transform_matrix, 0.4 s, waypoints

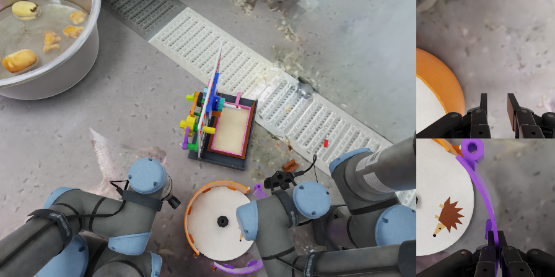R 72 -165 142, -3 -3 -100, 20 -98 2, 5. L 160 186 146, 0 0 -100, 75 66 0, 24. Camera 43 84 973, 34 -6 -94, -8 -100 3
right matrix: 0.979 0.200 -0.035 0.072 0.199 -0.979 -0.032 -0.165 -0.041 0.025 -0.999 0.142; gripper: 0.005
left matrix: -0.661 0.751 -0.001 0.160 0.751 0.661 0.000 0.186 0.000 0.000 -1.000 0.146; gripper: 0.024

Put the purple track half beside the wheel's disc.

right matrix: 0.976 0.217 0.004 0.071 0.217 -0.976 0.009 -0.157 0.006 -0.008 -1.000 0.137; gripper: 0.000
left matrix: -0.661 0.750 0.000 0.160 0.750 0.661 0.000 0.185 0.000 0.000 -1.000 0.146; gripper: 0.023
